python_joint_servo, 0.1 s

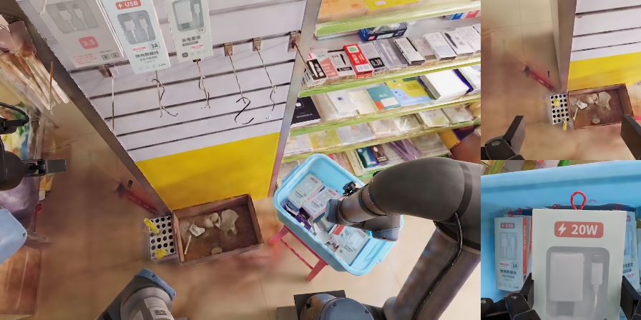R joints -107 -125 -136 3 96 36, 406 -534 751, 22 4 -97, -77 -60 -20, 75. L joints -44 -55 -110 -84 70 41, 380 369 1278, 48 0 -88, 1 -100 1, 88. Camera 55 -48 1869, 46 -4 -89, -9 -100 0
right.servo_j([-1.870, -2.182, -2.372, 0.049, 1.671, 0.620])
right.gripper.move(0.075)
left.servo_j([-0.775, -0.951, -1.924, -1.466, 1.220, 0.708])
left.gripper.move(0.088)

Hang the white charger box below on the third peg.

right.servo_j([-1.832, -1.916, -2.411, -0.165, 1.651, 0.618])
right.gripper.move(0.074)
